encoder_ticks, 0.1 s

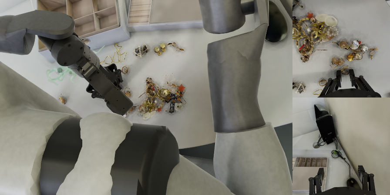R joints -7 21 -1 -126 29 60 -11, 474 -230 235, 83 11 -55, 14 -99 1, 72. L joints -62 26 108 -105 11 48 -59, 257 52 12, 1 0 -100, -78 63 -1, 19. Camera -35 -363 813, 31 36 -88, 19 -93 -31
1967,2284,2038,619,2380,2731,1926,72,1342,2346,3282,855,2171,2590,1373,19

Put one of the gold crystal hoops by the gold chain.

1967,2284,2038,619,2380,2731,1926,72,1329,2352,3277,838,2165,2594,1359,12
